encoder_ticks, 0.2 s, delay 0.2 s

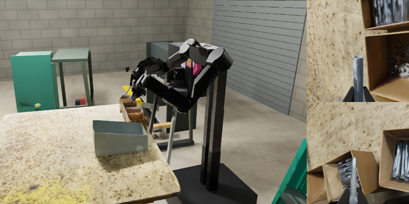R joints -33 49 29 -120 -104 -70 33, 452 -259 223, 64 29 -72, -34 -73 -59, 9. L joints 46 -5 -31 83 12 -70 -71, 516 -18 199, 48 -36 -80, -81 17 -56, 9. Camera 988 1687 817, -32 -88 -34, -94 34 0
1675,2605,2378,680,869,1252,2426,9,2574,1995,1696,2996,2181,1252,1243,9

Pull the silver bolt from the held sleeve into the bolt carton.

1821,2645,2331,773,912,1424,2416,0,2653,2157,1591,2705,2312,1412,1090,0
